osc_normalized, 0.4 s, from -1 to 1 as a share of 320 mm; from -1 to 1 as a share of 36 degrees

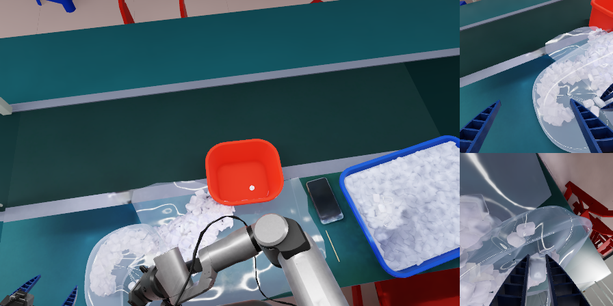R 219 241 72, -1 53 -85, -70 60 38, 22. L 251 418 207, 76 -31 -57, -40 -92 -4, 102. Camera 142 -36 1115, 42 -7 -90, -16 -99 0

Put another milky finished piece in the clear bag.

[-0.001, 0.001, -0.003, -0.007, 0.003, 0.010, 0.36, 0.000, 0.000, 0.000, 0.000, 0.000, 0.000, -1.00]
